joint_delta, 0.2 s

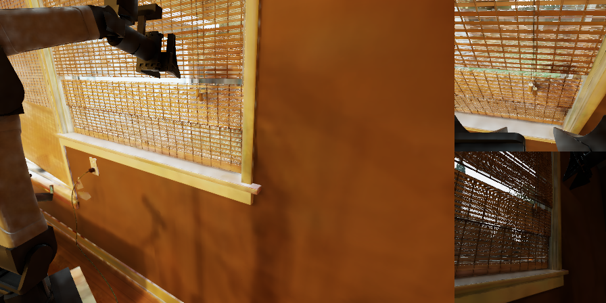R joints 27 92 106 -29 6 1, 429 202 390, 90 35 -26, 36 -93 0, 73. Camera 44 -451 398, 66 67 -32, 71 -70 0

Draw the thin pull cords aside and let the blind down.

R500506505497499500501
